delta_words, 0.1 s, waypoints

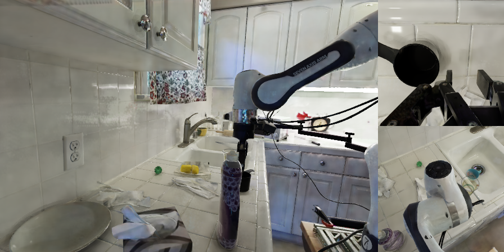R 202 258 683, 2 100 -1, -33 0 -94, 33. Camera 575, 1 16 99, 100 -3 0

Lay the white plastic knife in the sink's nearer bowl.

R left 67 down 20 away 23 cw 16 open 1
